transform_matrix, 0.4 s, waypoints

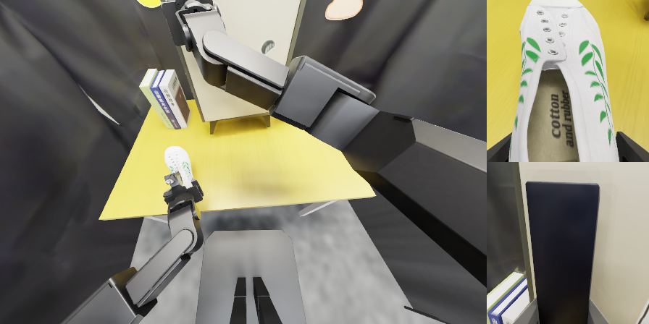R 709 167 502, 90 43 -2, 43 -90 0, 28. L 417 250 115, 80 35 -49, 41 -91 0, 65. Base. Camera 220 26 601, 51 0 -86, -2 -100 -1
right matrix: 0.018 0.427 0.904 0.709 0.003 -0.904 0.427 0.167 1.000 -0.004 -0.017 0.502; gripper: 0.028
left matrix: 0.447 0.407 0.796 0.417 0.204 -0.913 0.353 0.250 0.871 0.005 -0.492 0.115; gripper: 0.065
base: 0.000 0.000 0.000

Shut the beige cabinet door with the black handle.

right matrix: 0.015 0.526 0.850 0.659 0.005 -0.850 0.526 0.147 1.000 -0.003 -0.016 0.502; gripper: 0.000
left matrix: 0.451 0.408 0.794 0.417 0.205 -0.913 0.352 0.250 0.868 0.004 -0.496 0.114; gripper: 0.024
base: 0.000 0.000 0.001
